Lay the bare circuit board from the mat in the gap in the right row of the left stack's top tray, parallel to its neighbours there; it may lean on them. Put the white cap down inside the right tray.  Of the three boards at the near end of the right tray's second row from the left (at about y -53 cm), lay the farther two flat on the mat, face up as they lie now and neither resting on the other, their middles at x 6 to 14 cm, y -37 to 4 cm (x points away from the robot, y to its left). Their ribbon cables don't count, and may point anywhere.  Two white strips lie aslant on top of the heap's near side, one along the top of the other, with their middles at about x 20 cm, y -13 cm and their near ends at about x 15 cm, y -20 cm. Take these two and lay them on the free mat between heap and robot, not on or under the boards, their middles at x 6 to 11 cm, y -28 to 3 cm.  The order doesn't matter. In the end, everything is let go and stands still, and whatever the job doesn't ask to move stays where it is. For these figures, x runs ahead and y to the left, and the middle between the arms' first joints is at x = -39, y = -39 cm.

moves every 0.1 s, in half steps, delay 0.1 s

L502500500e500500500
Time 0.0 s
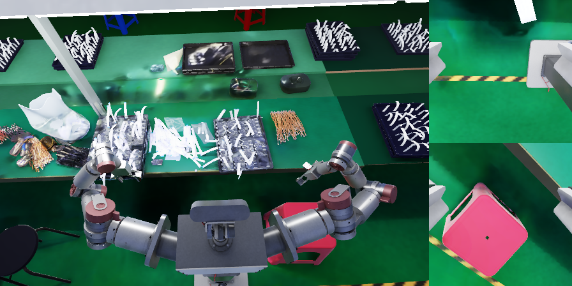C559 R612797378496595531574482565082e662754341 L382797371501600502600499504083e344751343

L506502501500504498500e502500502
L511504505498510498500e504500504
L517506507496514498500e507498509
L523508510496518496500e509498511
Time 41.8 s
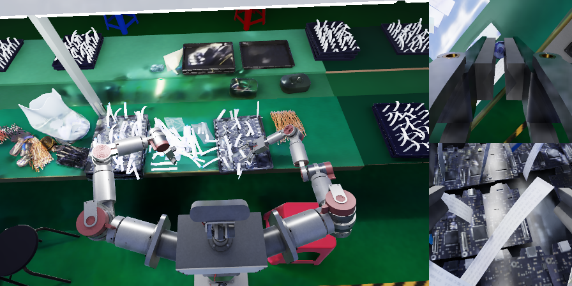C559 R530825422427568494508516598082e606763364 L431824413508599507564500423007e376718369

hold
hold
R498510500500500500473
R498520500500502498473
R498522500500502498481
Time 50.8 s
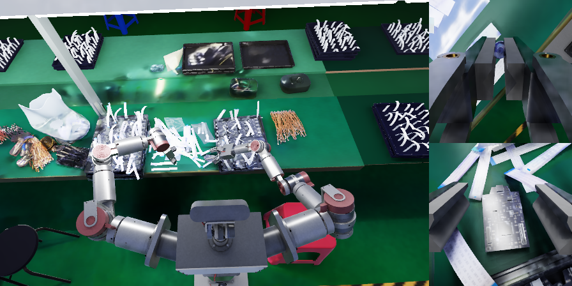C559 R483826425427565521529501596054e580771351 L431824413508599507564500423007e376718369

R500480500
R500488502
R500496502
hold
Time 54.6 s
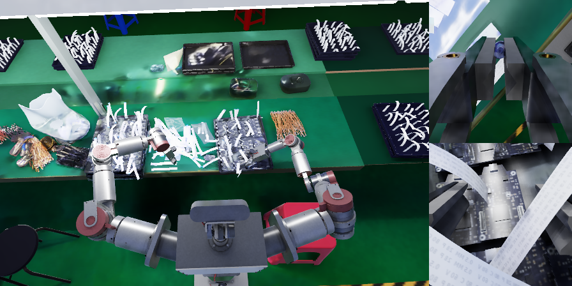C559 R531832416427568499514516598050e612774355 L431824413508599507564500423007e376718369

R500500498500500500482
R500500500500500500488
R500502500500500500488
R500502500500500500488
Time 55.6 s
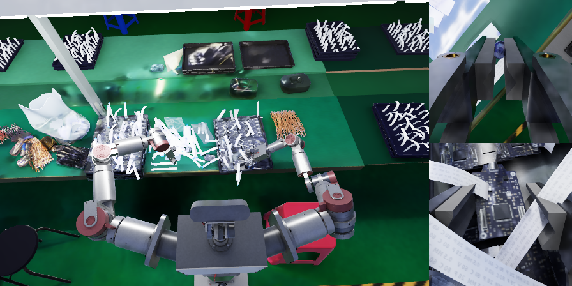C559 R531830415427568499514516598040e613774355 L431824413508599507564500423007e376718369

R500478500
R500476500
R500476500
R500476502
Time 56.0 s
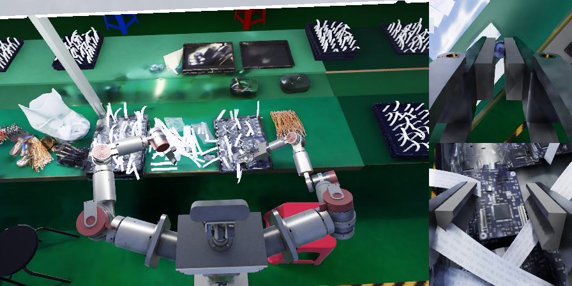C559 R531826415427569499514516598040e614773355 L431824413508599507564500423007e376718369

R500478502
R500478500
R500486500
R500496502
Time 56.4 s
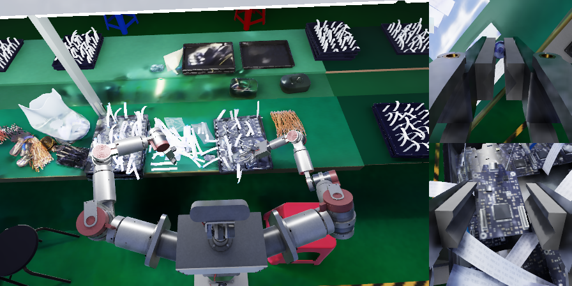C559 R531822415427569499514516598040e614772356 L431824413508599507564500423007e376718369

hold
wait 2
R492496499498502498490e494500503
R474488496497504494490e480496506
R449476495497504490490e463490513
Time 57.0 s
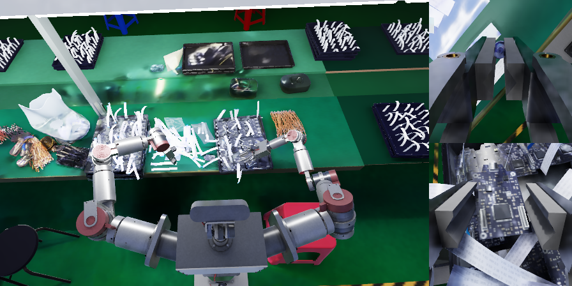C559 R531821415428570499516517597040e613772357 L431824413508599507564500423007e376718369

R429464492497508486490e445484519
R419452495499512486490e436478520
R417444497501514486490e431474518
R424440501503516488490e433472518
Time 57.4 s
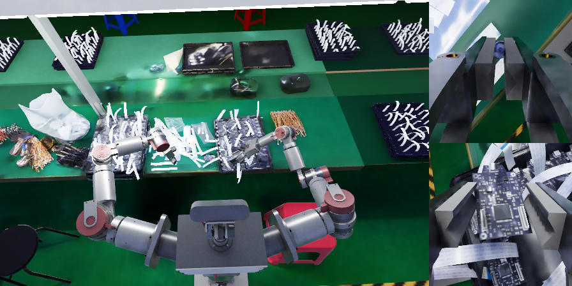C559 R517814414436576503527519595040e603769360 L431824413508599507564500423007e376718369

R432438502507516491490e441474511
R446448501507514493490e453478508
R466468499504508498490e470486505
R486486499e488494503
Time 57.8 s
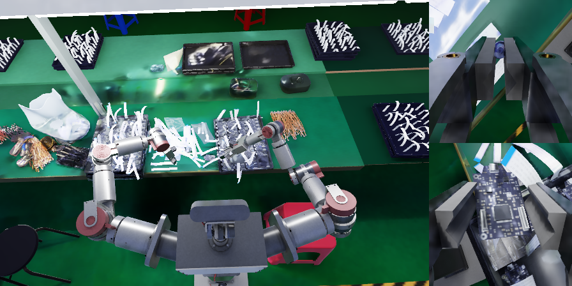C559 R505803415441580513539514591040e592765362 L431824413508599507564500423007e376718369

R498496500
hold
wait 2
R494504503e496500500
R479516510502506500490e486502495
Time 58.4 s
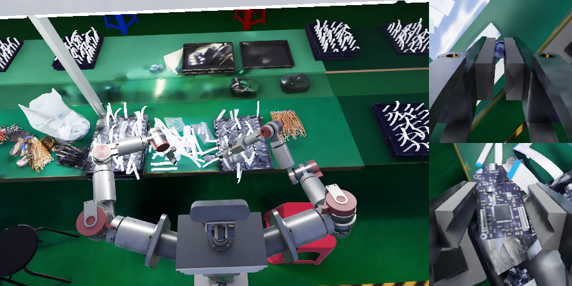C559 R504802415442580513539514591040e590764362 L431824413508599507564500423007e376718369

R459530516504512500490e473506486
R440544520506514499490e460510480
R427554519508516499490e451510474
R417558516512516499490e447512467
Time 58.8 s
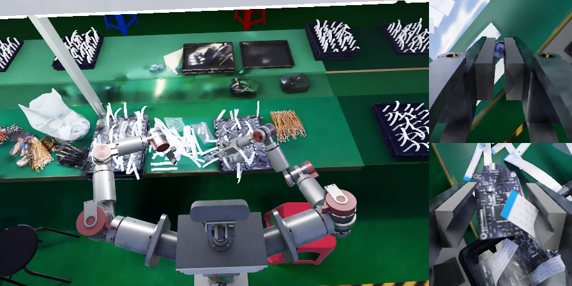C559 R495809420443579522548510587040e585765359 L431824413508599507564500423007e376718369

R411556510516514501490e442512461
R404550503518512502490e442512457
R401542493520508504490e444510453
R402530479523502506490e447508453
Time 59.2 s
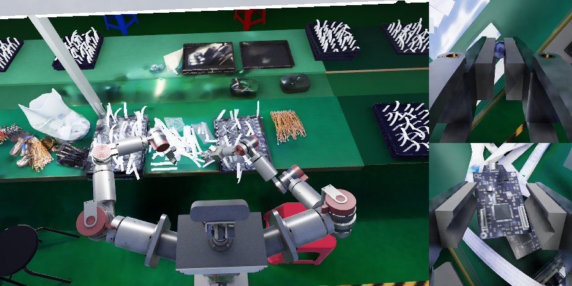C559 R476820423446575538558500582040e574768351 L431824413508599507564500423007e376718369

R405518468523500506490e451506452
R411508466521498506490e456502458
R422500463517494507490e465500463
R441498467513494507490e475502472
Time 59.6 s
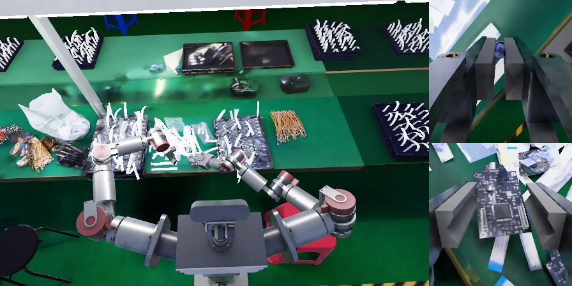C559 R458823418443566549559490581040e564769343 L431824413508599507564500423007e376718369

R466500477508496503490e486502481
R487500489e493500493
R496500496
hold
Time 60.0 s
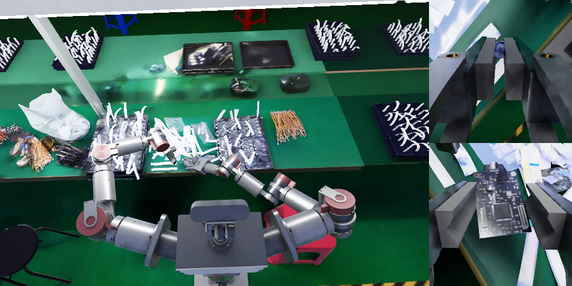C559 R452823414441562551557487581040e562769339 L431824413508599507564500423007e376718369

hold
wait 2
R500510500
R498518498500500502490
R498520498500500504490
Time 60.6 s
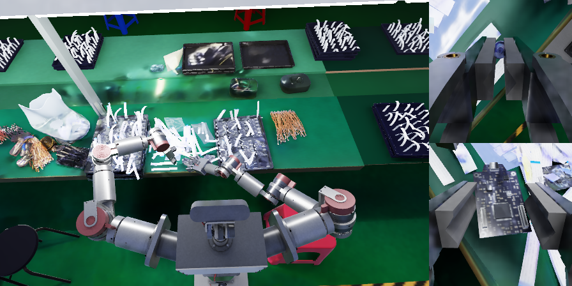C559 R452824415441562552557487581040e561769339 L431824413508599507564500423007e376718369

R498522498
R500524500500500502490
R498522498500500504490
R500522498
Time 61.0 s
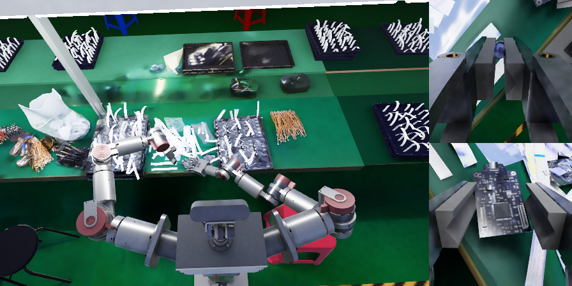C559 R451829415439560552557488581040e562770338 L431824413508599507564500423007e376718369

R502524498
R500518500
R500514500
R500506500500500500514
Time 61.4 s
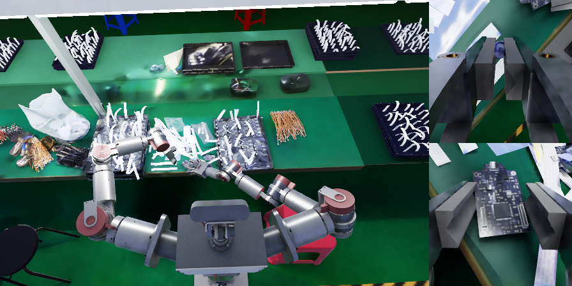C559 R451833414439560552557489581040e562770337 L431824413508599507564500423007e376718369

R500502500500500500509
R500502500500500500506
hold
hold
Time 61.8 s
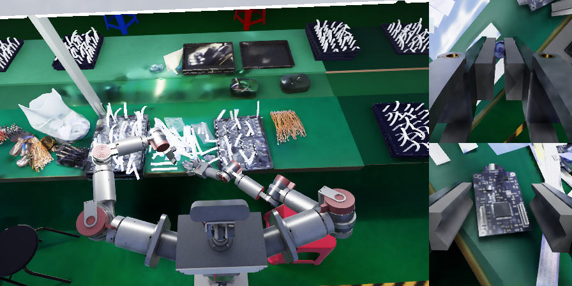C559 R451834414439559552558489581049e562770337 L431824413508599507564500423007e376718369

hold
R500490500
R500482500
R500480500
R500478500
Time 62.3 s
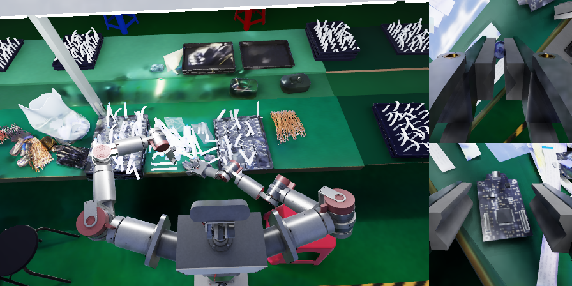C559 R451831414438559552557489581049e562770337 L431824413508599507564500423006e376718369

R502478500
R502480502
R500480502
R500478502
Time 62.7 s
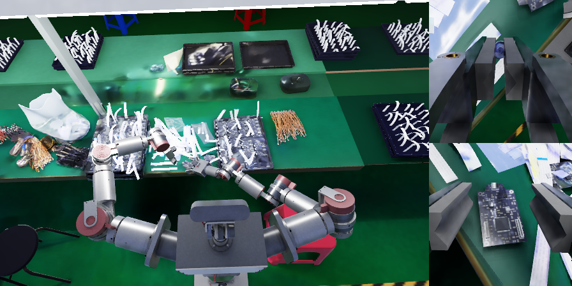C559 R451827414438560551557489581049e562771338 L431824413508599507564500423006e376718369

R500478500
R500480500e507498513
R500490502e505498514
R502494504
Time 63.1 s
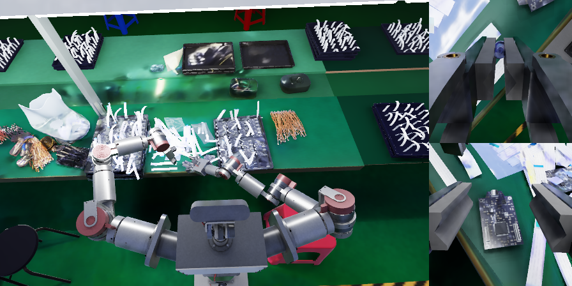C559 R451823414439560552558489581049e563771339 L431824413508599507564500423006e376718369

hold
hold
hold
hold
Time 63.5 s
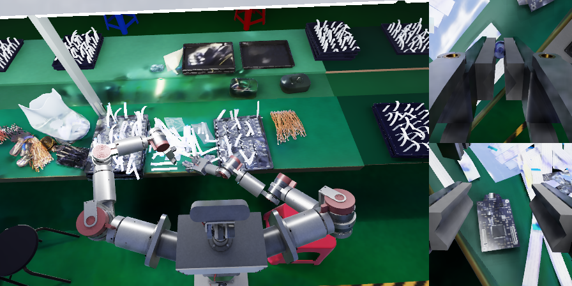C559 R451822414438559552557489581049e563771340 L431824413508599507564500423006e376718369

R504500504e500500502
R521502512496502498500e507502505
R542500522490504497500e515504509
R565498532486504495500e523508512
R588496542484506497500e533512513
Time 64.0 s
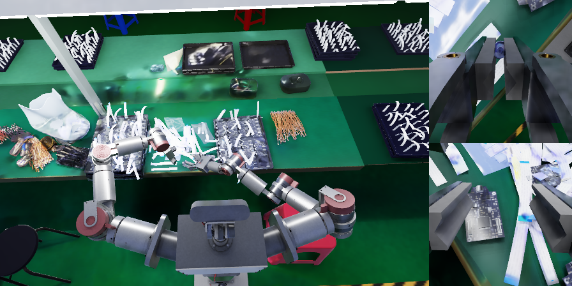C559 R457822417440563550558491581049e566771341 L431824413508599507564500423006e376718369

R607492551482506500500e541514514
R629488555482506500500e548514518
R646480557484506499500e554514517
R664476555486504501500e558514517
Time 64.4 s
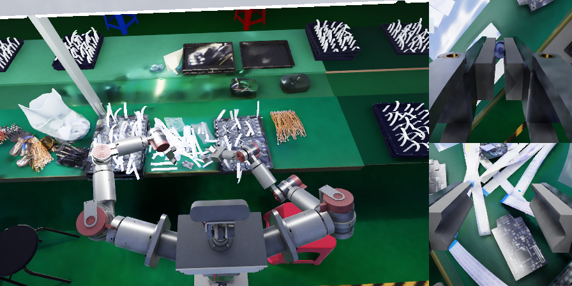C559 R480819427442569543560500580049e574774344 L431824413508599507564500423006e376718369

R675468552490502503500e564514516
R685466543494502503500e568512514
R688462535e567512510
R681462524502502502500e565510508
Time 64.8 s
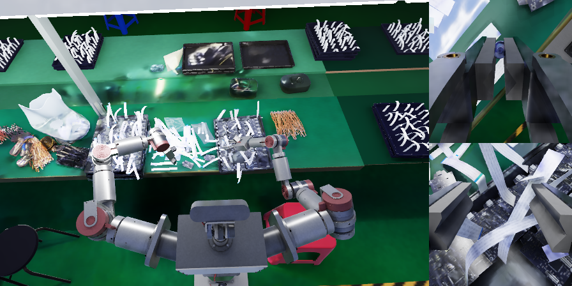C559 R516811436442571539560505580049e587776347 L431824413508599507564500423006e376718369

R668462513506502501500e561508505
R651468504506502501500e555506503
R624472499506500499500e547502504
R590480496e534500503
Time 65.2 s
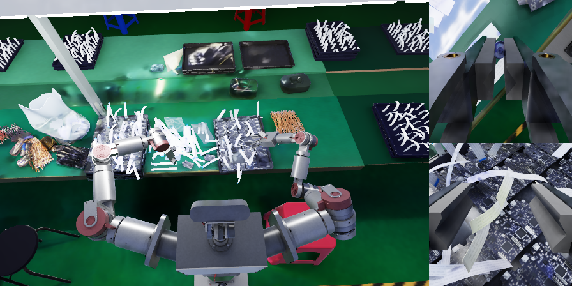C559 R549803439441569542559502580049e598777348 L431824413508599507564500423006e376718369

R554488497502502500500e520500500
R522496500e508502499
R506500499
hold
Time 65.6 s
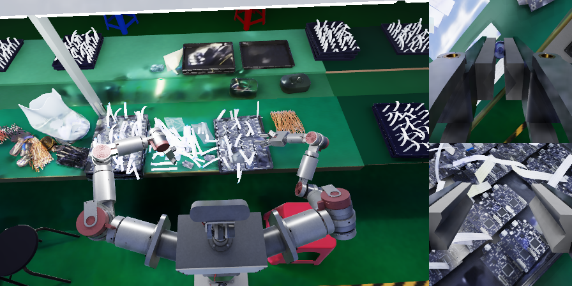C559 R558801438441568544560500580049e602777349 L431824413508599507564500423006e376718369

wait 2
L508500503502498500494e504500502
L527498514508498499494e516502503
L555494527514498499494e533506507
L587490534520498498494e551510509
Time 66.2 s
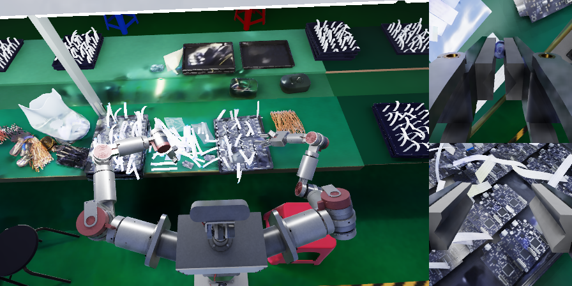C559 R558801438441568544560500580049e602777349 L434823416508599511566503425006e379718370

L616486534526500494494e563512508
L639480526527502490494e569512506
L652472516525502486494e572514501
L661466501524502480494e572514499
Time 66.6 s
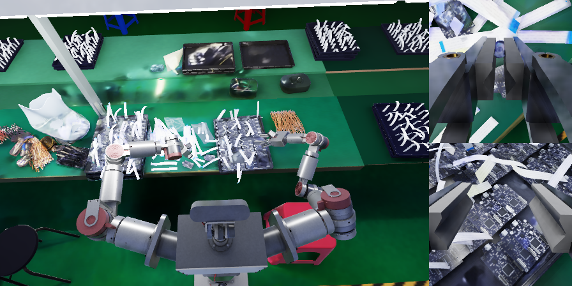C559 R558801438441568544560500580049e602777349 L459819423513595529568513428006e391720371

L657466486520504478494e564512496
L640466475516506480494e558512495
L610472474511506483494e544510494
L565484482505504489494e526506496
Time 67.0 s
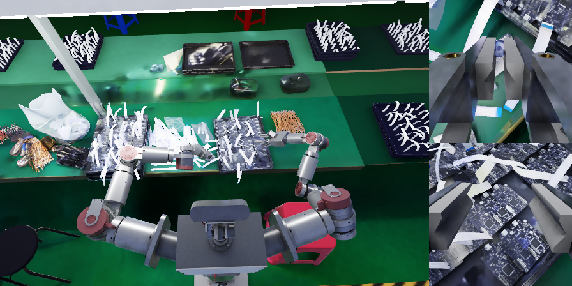C559 R558801438441568544560500580049e602777349 L489812421527587541570512429006e403723370

L527494491e512502497
L506500495
hold
hold
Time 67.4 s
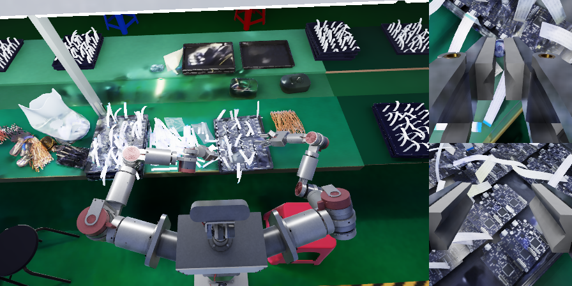C559 R558801438441568544560500580049e602777349 L495811419531585542569511429006e406724370

hold
L516506505500502498494e510508497
L559524513503502490494e531528491
L606540517504504480494e555550481
L633548508506510473494e568566470
